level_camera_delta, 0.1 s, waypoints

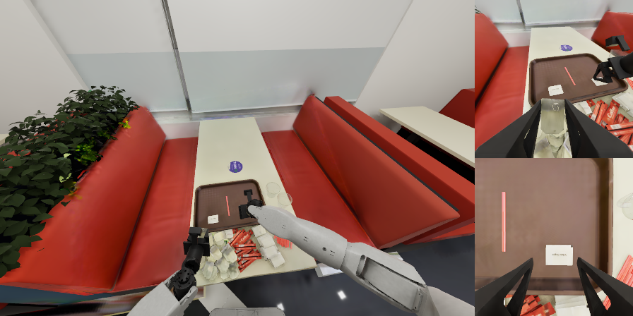R 63 796 398, -7 91 41, 99 0 16, 73. L -154 703 255, 6 41 91, 100 0 -7, 39. Base. Camera 847, 0 70 72, 100 0 0

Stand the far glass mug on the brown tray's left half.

R501482502500499500497 L500500500499500500489 B500500500
